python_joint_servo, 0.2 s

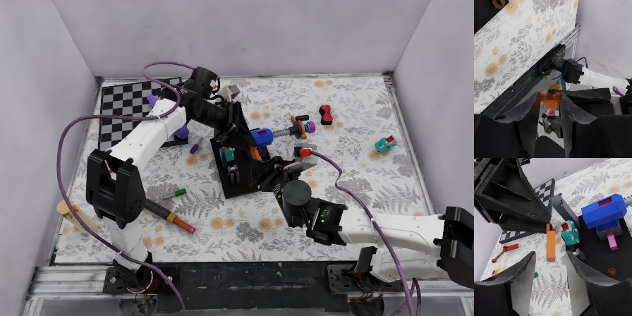R joints 66 68 34 28 48 39, 246 -22 233, 95 31 -8, 22 -80 -56, 34. L joints -26 106 96 -51 48 -38, 301 3 236, -3 -81 -58, -1 -58 82, 24. Camera -181 24 963, 51 2 -86, 0 -100 -2
right.servo_j([1.151, 1.183, 0.585, 0.481, 0.835, 0.687])
right.gripper.move(0.034)
left.servo_j([-0.453, 1.846, 1.673, -0.888, 0.842, -0.665])
left.gripper.move(0.024)

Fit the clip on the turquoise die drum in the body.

right.servo_j([1.150, 1.185, 0.588, 0.479, 0.830, 0.683])
right.gripper.move(0.033)
left.gripper.move(0.011)
